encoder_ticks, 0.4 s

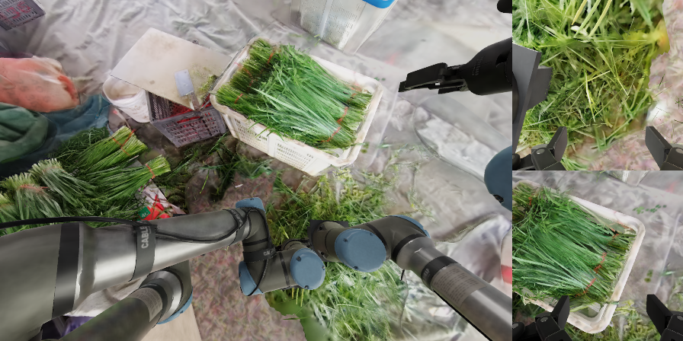R joints -73 -55 -110 -77 84 16, 378 -357 630, 50 2 -86, 0 -100 -2, 87. L joints -165 -95 -135 -39 91 86, -20 -115 226, 0 -1 -100, -33 94 -1, 88. Camera 77 2 942, 28 3 -96, 4 -100 -2
1217,1426,796,1170,3002,2225,87,174,968,517,1600,3088,3025,88

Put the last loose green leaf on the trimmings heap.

1217,1426,796,1170,3002,2225,87,398,924,464,1689,3091,2945,88
